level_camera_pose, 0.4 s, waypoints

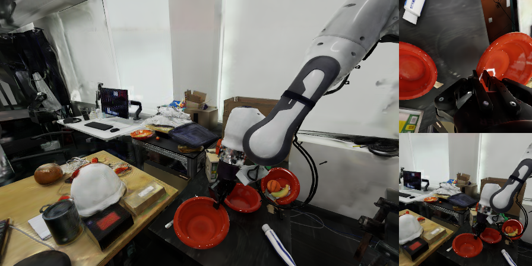R 72 421 390, -19 97 -17, -73 -26 -64, 18. Camera 565, 0 36 93, 100 -1 0
R518605347481597483427474436018

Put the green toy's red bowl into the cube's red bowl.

R544607374480596482428473436000
